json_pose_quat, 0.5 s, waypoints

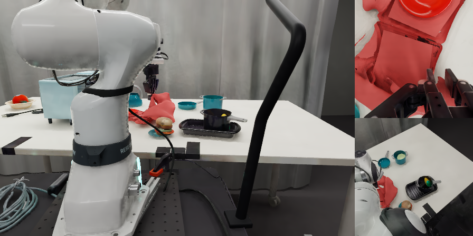R 688 -85 109, 2 3 -100, 92 -40 1, 21. Camera -485 -121 338, 96 -8 -28, -8 -100 0
{"arm": {"position": [0.688, -0.085, 0.109], "rotation": [0.005, -0.837, -0.546, -0.017], "gripper": 0.021}}

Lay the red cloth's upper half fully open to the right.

{"arm": {"position": [0.645, -0.132, 0.157], "rotation": [0.003, -0.840, -0.543, 0.001], "gripper": 0.022}}
